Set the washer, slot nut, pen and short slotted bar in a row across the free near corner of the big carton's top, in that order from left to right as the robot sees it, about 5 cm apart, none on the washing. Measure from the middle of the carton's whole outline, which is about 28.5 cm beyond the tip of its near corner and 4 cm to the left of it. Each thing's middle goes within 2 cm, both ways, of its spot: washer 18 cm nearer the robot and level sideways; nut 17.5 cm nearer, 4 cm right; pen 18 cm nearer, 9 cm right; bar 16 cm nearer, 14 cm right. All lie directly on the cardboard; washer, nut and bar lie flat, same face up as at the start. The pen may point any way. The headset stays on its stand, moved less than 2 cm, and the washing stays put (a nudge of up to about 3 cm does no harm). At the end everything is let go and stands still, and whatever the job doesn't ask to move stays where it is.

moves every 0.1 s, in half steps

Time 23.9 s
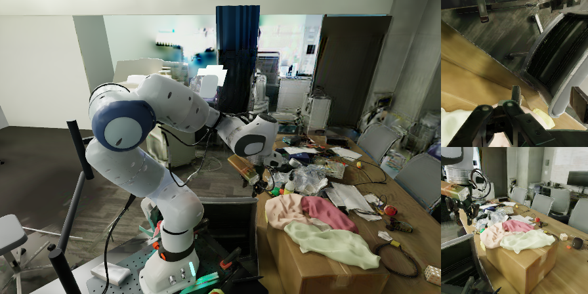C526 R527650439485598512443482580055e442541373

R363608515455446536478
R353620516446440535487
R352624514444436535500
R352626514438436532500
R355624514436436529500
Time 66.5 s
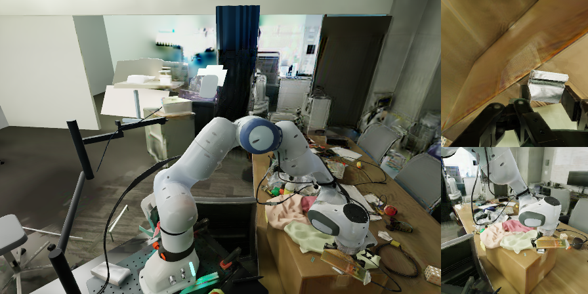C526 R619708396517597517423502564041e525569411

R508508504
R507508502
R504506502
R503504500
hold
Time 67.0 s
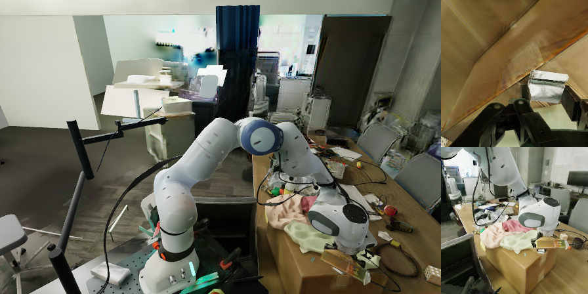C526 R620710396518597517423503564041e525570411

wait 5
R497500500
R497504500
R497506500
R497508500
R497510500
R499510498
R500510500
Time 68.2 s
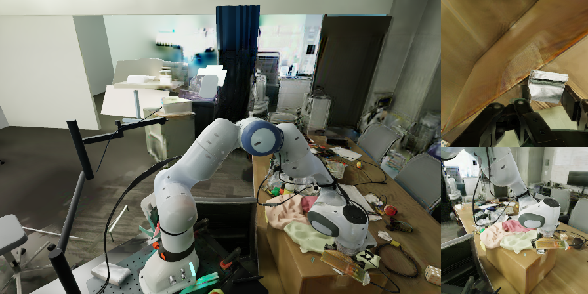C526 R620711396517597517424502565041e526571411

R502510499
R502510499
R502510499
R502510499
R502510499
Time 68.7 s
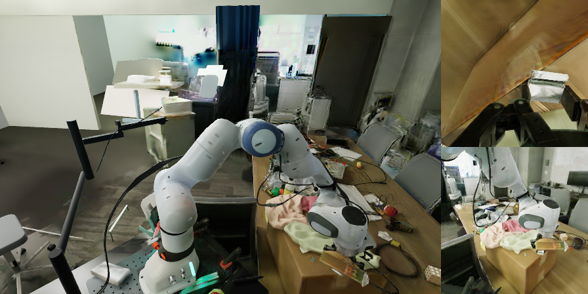C526 R620712396517597517424502565041e526571411

R504510499
R503512497
R502514499
R500500500500500500490
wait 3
R500500500500500500514
R500500500500500500512
R500500500500500500512
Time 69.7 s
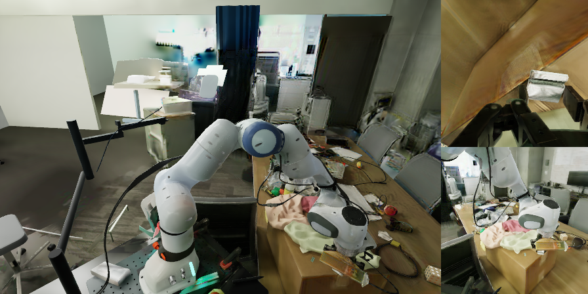C526 R620712396518597517425502566049e526572411

R500500500500500500507
hold
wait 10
R497486500
R496470498
R487440490
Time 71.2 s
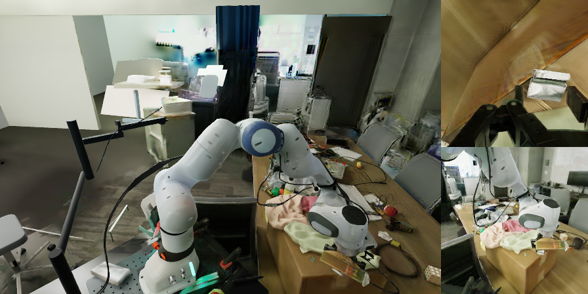C526 R621711395518597516425503566053e525570411

R476414489
R441390478
R404378470502502506500
R353394474499506511487
R315416484495510517487
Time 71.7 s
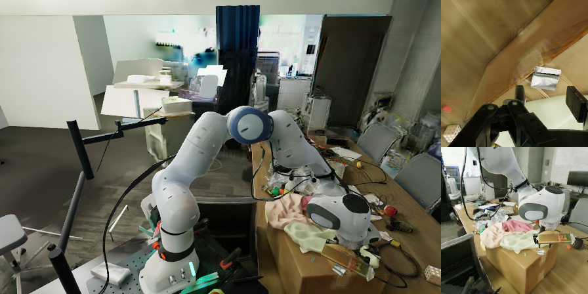C526 R616696389519597513425506566051e518561410

R285446501492516522489
R271468510489518522500
R270482514485522523500
R270488514485524523500
R275494514486526524500
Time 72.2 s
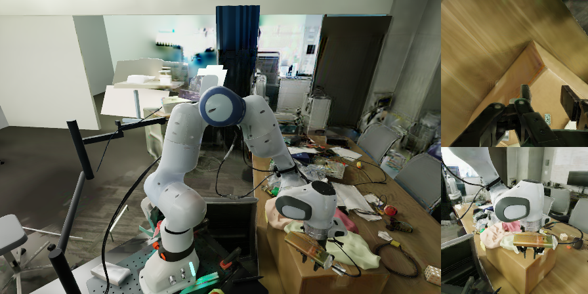C526 R578691384503600497434504575040e496545406

R280498518490528523500
R301504524496528521500
R318508526499528521500e399468353
R352504527504524517500
R391498524504518515500
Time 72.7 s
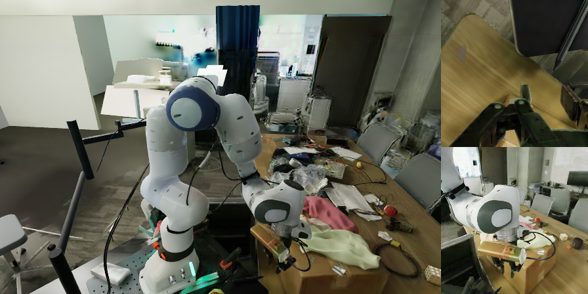C526 R546694384487598489447502584040e482538390

R437492517503512507500
R467490514503506503500
R483490511
R488492507
R488492507
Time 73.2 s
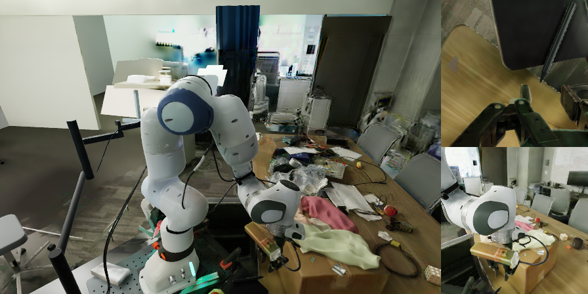C526 R541694385484598490450501586040e479538386

R488492504
R489492506
R492494506
R495496504
R497498503
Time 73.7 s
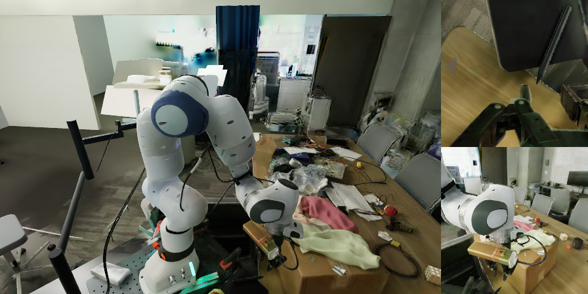C526 R540693386484598491450500586040e477538383

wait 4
R502502496
R502502496
R502502496
R503502497
R503502497
hold
hold
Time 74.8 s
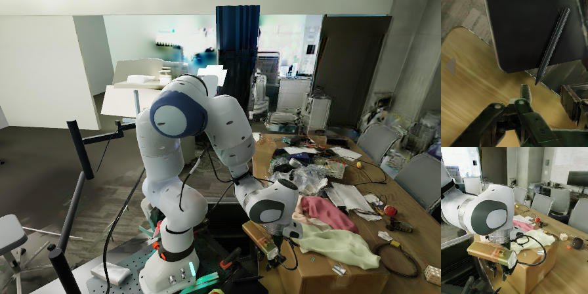C526 R539693386484598491450500586040e476538383

R504500499
R506500501
R504500502
R504500502
R503500503
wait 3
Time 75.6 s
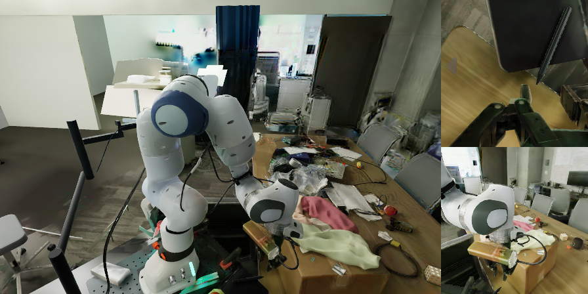C526 R540693386484598490449500586040e477538383

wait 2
R492508499500510503500
R483516498498516504500
R463530496496532508500
R448542493494542512500
R436554490493550516500
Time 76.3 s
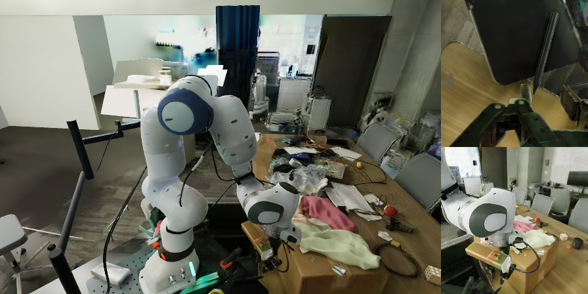C526 R535696386478597493464499593040e480538388

R430562487494552518500
R443564484493540513500
R455562480493524508500
R471552480493510503500
R478542479494502502500
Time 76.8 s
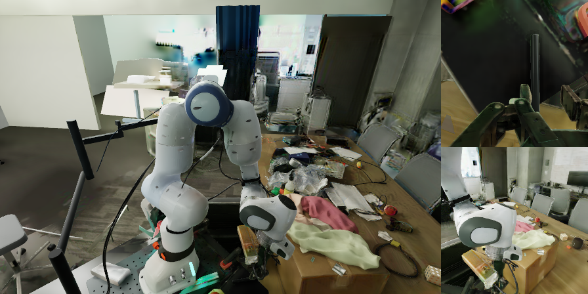C526 R527705386469595496486499599040e490542402

R485530481
R490522485
R494516487
R498512488
R500510490
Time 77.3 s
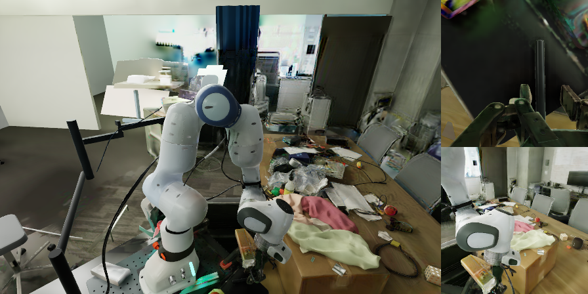C526 R525709385468595495486501599040e495544408

R500508490
R501506492
R501506492
R501504492
R501502492
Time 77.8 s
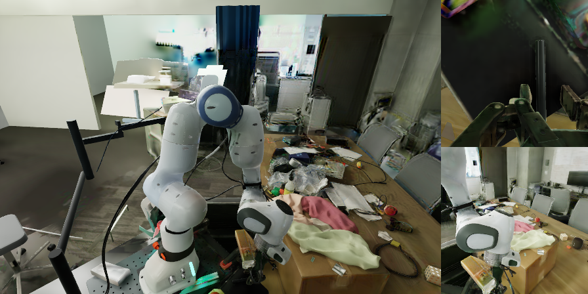C526 R525710385468595495486501599040e496545408

R501502492
R501502492
R501502492
R499500496
hold
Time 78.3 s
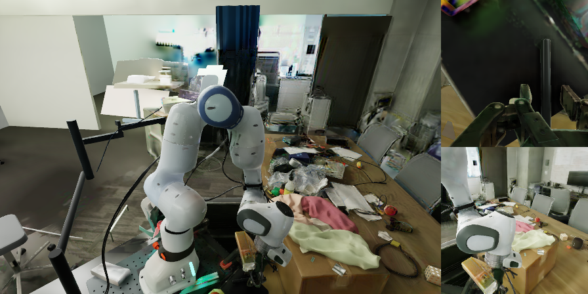C526 R525710384469595495486500599040e496545408

hold
hold
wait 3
R498500501500500497460
R498500501500500497460
R497500503502500499462
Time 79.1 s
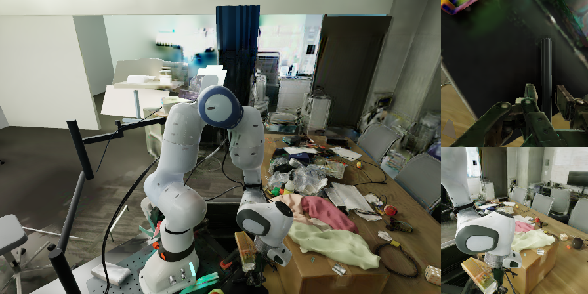C526 R525710384470595495485500599029e496545408

R497498503500500500472
R500498503500500500480
R500498503502500499489
R500498503502500499491
R500498503500500500491
R500498503500500500491
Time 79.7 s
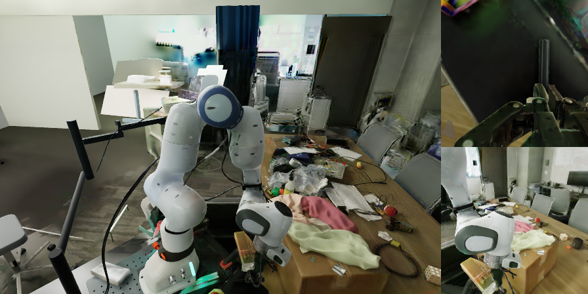C526 R525710384470595495485500599009e496545408

hold
hold
hold
hold
hold
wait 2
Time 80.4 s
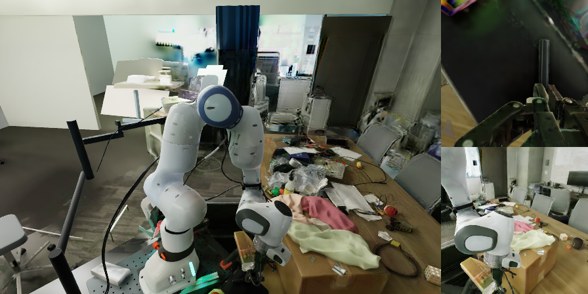C526 R525710384470595495485500599009e496545408

hold
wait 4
R503492500
R506482501
R507474502
R508470507
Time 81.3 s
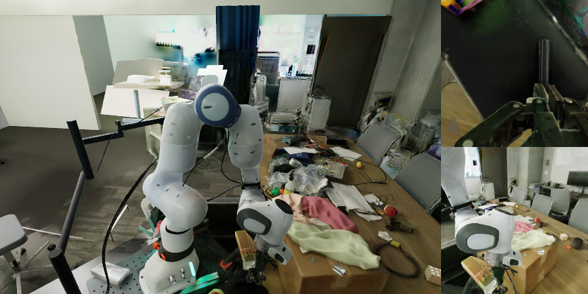C526 R526708383471595493484502599009e494544407

R503476510
R500484510
R498492507
R497496505
R497498503
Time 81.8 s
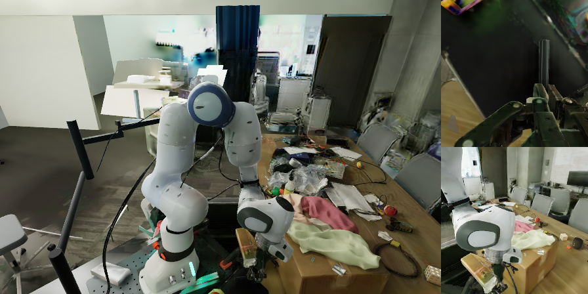C526 R526706384471596495485501599009e491542403

hold
hold
hold
R504498499
R504498499
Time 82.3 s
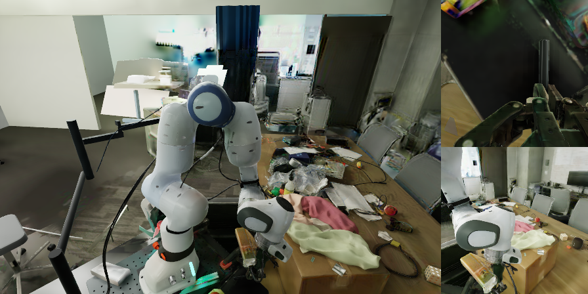C526 R526706384470595495485500599009e491542403

R504498499
R504500499
R504500499
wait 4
R504486499
R511472501
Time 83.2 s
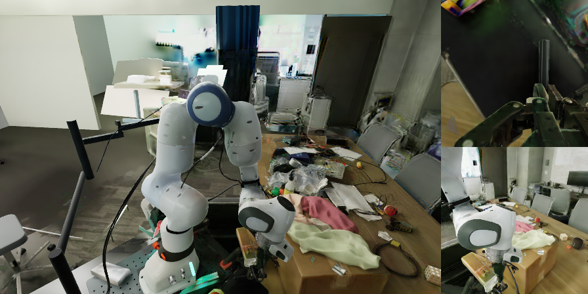C526 R526705384470595494485501599009e490542402

R535446505503498500491
R557424516504498499491
R599420528507492499491
R633422534507486497491
R661438534506478498491
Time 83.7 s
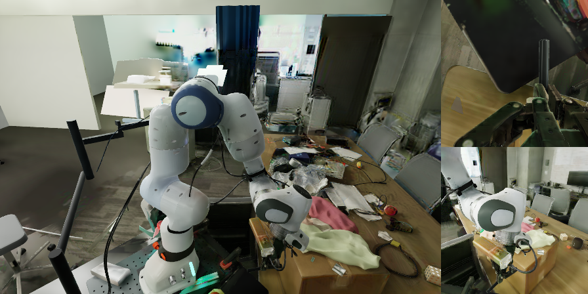C526 R541693386470595495481499598009e485540395

R676454530500470500491
R685476526497466503491
R690496519493462503491
R692520512491462505491
R692538509491462505491
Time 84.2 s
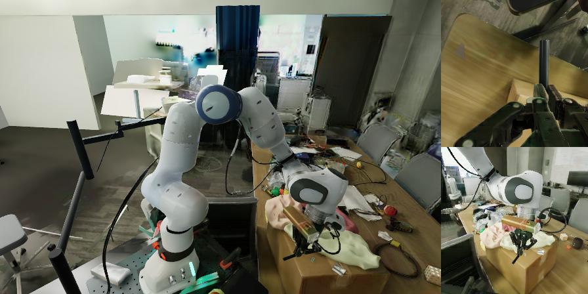C526 R574684392474596492464499593009e497547411

R681562511492464506491
R668582514495466507491
R629604520498474507491
R594620522501482507491
R559616522501488507491
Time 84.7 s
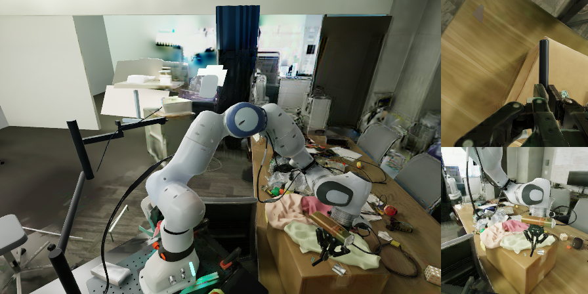C526 R599695394475596484451502587009e516564422

R536606522502492506491
R523584520503494503491
R518564519504494502491
R514552517506496501491
R513546516506496501491
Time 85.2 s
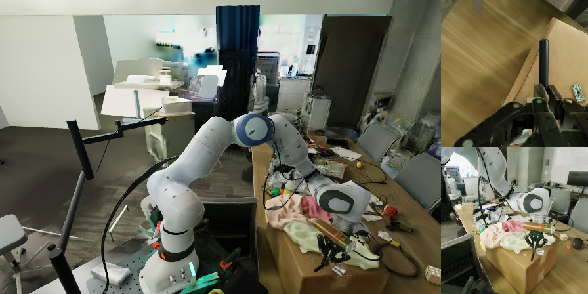C526 R602704395473595482449502586009e522573425

R508544514506496501491
R507542512506496501491e519522492
R504540512506496501491e517518492
R503536510506496501491
R503532507
